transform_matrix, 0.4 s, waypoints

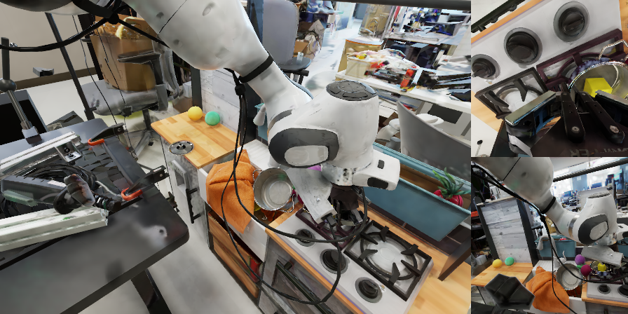R 665 -417 171, 23 -10 -97, 41 91 0, 10. Camera 238 -545 633, 50 63 -60, 79 -62 1
matrix: -0.883 0.410 0.228 0.665 0.397 0.912 -0.105 -0.417 -0.251 -0.002 -0.968 0.171; gripper: 0.010

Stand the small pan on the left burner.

matrix: -0.875 0.426 0.231 0.670 0.414 0.905 -0.103 -0.424 -0.253 0.005 -0.967 0.169; gripper: 0.000
